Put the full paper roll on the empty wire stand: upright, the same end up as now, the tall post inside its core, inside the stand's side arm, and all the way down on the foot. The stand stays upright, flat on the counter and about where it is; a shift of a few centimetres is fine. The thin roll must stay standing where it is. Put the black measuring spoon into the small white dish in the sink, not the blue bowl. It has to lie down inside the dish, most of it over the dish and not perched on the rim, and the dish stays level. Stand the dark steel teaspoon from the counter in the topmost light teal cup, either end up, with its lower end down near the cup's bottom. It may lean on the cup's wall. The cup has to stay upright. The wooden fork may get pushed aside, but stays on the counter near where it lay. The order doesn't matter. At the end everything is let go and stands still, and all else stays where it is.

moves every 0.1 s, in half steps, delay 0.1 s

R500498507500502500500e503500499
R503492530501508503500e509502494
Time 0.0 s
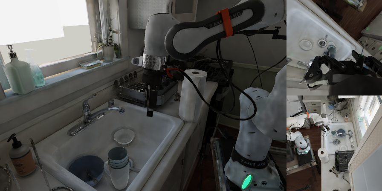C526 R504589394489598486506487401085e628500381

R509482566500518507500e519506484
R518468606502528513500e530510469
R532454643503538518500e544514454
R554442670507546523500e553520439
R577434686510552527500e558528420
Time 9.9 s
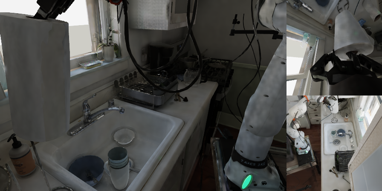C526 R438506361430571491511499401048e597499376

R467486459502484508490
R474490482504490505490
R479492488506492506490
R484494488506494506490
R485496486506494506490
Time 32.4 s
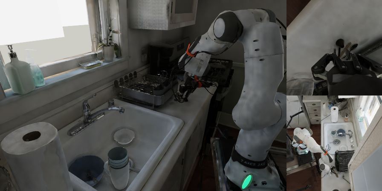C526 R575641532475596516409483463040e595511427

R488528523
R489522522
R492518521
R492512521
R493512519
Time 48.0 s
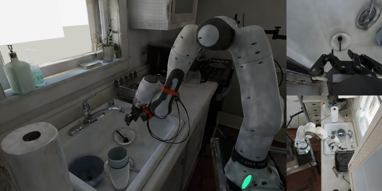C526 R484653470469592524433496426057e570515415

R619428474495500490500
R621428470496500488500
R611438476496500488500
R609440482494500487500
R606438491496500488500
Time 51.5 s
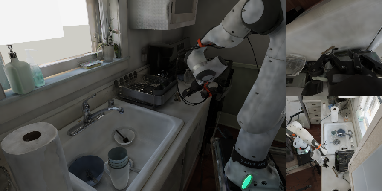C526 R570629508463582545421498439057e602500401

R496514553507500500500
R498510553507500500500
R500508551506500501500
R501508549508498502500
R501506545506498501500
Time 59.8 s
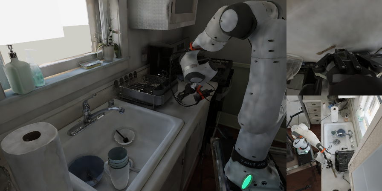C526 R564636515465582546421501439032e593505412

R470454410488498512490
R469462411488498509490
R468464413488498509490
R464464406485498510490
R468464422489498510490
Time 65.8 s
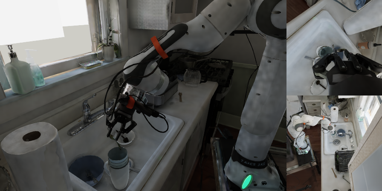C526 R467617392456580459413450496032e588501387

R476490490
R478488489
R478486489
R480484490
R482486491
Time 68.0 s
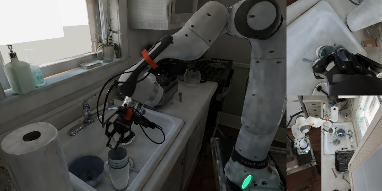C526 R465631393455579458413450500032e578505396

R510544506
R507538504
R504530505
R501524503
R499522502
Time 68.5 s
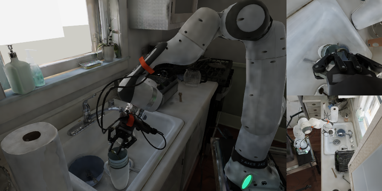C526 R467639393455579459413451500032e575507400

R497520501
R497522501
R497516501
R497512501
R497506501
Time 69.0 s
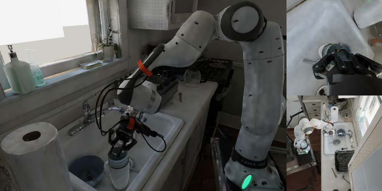C526 R467642394455579458413451500032e572509402

hold
hold
hold
R500500500502496501514
R500500500502498501509
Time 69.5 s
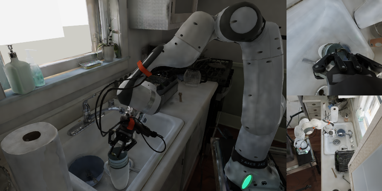C526 R466643394455579459413450499032e572509403

R501500498500498500509
R501502498
hold
hold
hold
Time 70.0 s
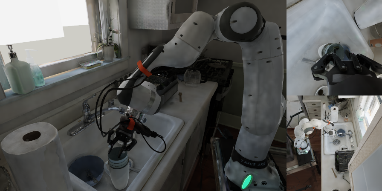C526 R466643394455579458414450498041e572509402

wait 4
R502474504
R508450507
R514418511
R525392517
R537370524
R552362527
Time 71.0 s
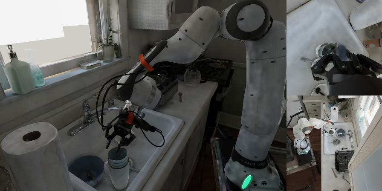C526 R464633395454578457415448497041e576506399

R555400521501502494500
R553442513502504492500
R547480503502502492500
R540502499501502491500
R535506500501502491500
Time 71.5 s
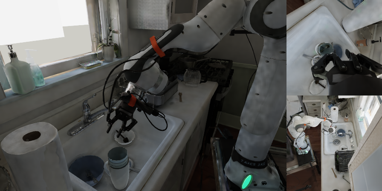C526 R467618398453577458415447497041e587501390

R529504501500502493500
R524498503499502495500
R515494502
R508494502
R502496501
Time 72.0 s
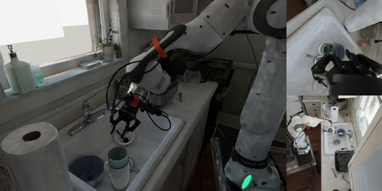C526 R471619398455579458414450498041e589500389

hold
hold
hold
hold
hold
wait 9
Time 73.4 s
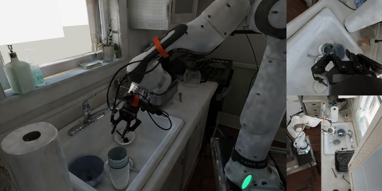C526 R471619398455579458413450499041e589500388

R497498501
R497498501
R497498501
hold
hold
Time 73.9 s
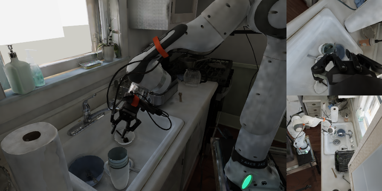C526 R471619398455579458413450499041e589500388

hold
hold
hold
hold
hold
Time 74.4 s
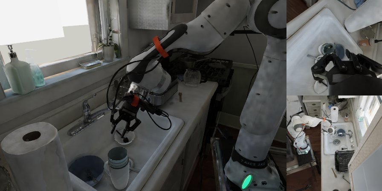C526 R471618398455579458413450499041e589500388

hold
hold
hold
hold
hold
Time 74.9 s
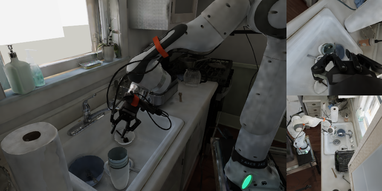C526 R471618398455579458413450498041e589500388

done
